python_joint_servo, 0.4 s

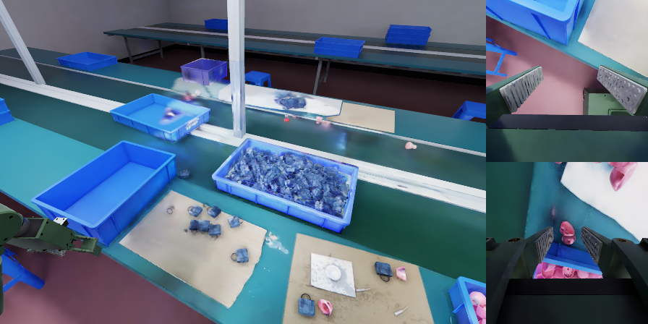R joints 120 -33 110 67 45 -123 -118, 245 -823 63, 0 17 -99, -100 2 0, 49. L joints -110 -85 109 -140 -5 139 -24, 454 441 104, 33 2 -94, 1 -100 -1, 85. Torso joints 74. Base. Camera 109 2 679, 79 1 -61, 1 -100 0
right.servo_j([2.092, -0.580, 1.921, 1.166, 0.788, -2.150, -2.067])
right.gripper.move(0.049)
left.servo_j([-1.915, -1.490, 1.910, -2.442, -0.095, 2.423, -0.415])
left.gripper.move(0.085)
torso.move(0.074)
base.move(0.000, 0.000, 0.000)

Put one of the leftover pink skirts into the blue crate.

right.servo_j([2.032, -0.624, 1.954, 1.179, 0.765, -2.107, -2.073])
right.gripper.move(0.050)
